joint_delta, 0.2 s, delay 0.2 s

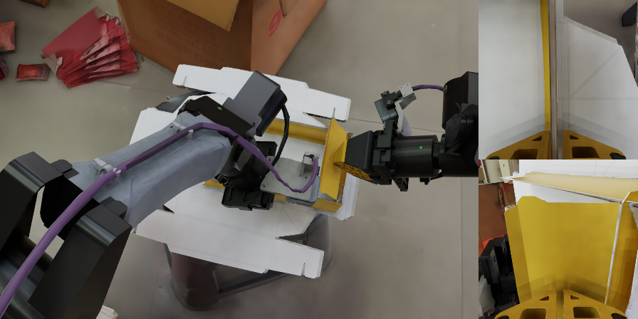R joints -5 113 69 -44 -58 5, 358 -120 85, 9 84 -54, -9 -53 -84, 0. L joints -30 116 74 -39 22 65, 310 -20 25, -6 -40 -91, -99 12 2, 3. Camera 118 7 700, 34 4 -94, 10 -99 0

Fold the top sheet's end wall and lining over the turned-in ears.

R512504474559498524500 L500500500500500500497
